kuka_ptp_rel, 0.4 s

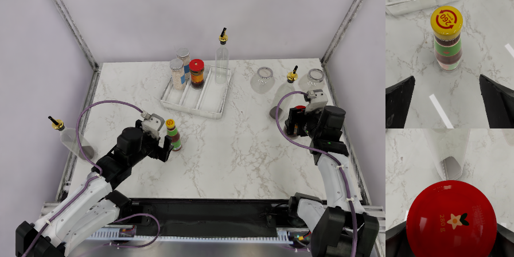R joints -14 56 34 -9 -19 -10, 313 -325 152, 86 13 -49, 15 -99 -1, 64. L joints -32 42 28 -15 -1 0, 235 164 151, 75 -45 -48, -51 -86 -1, 84. Camera -174 0 949, 49 6 -87, 2 -100 -5

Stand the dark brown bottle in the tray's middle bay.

R: PTP_REL {A1 14.39, A2 6.02, A3 3.22, A4 3.18, A5 11.35, A6 5.92}
R: GRIP(23.5)
L: GRIP(84.8)
